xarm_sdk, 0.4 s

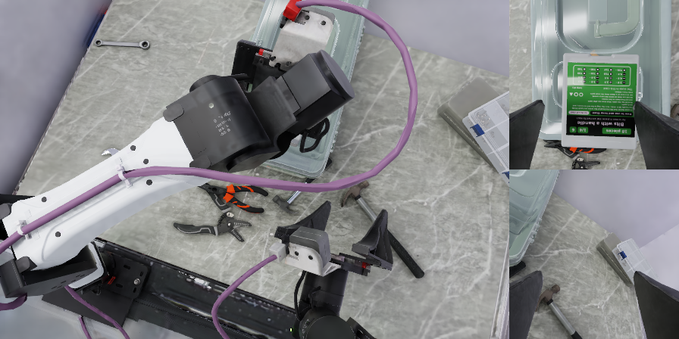R 254 -119 245, 100 5 -1, 5 -76 64, 89. L 385 46 280, 75 4 -66, 3 -100 -3, 88. Camera 160 16 763, 20 6 -98, 33 -95 1
right.set_servo_cartesian([253.6, -118.9, 245.4, 90.6, -50.0, 92.6])
right.set_gripper_position(850)
left.set_servo_cartesian([385.2, 45.7, 280.2, -177.7, -48.4, 0.2])
left.set_gripper_position(847)

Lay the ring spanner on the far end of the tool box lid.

right.set_servo_cartesian([253.6, -118.9, 245.5, 90.5, -50.0, 92.7])
left.set_servo_cartesian([382.4, 49.3, 292.0, -178.2, -49.5, 0.4])
left.set_gripper_position(850)
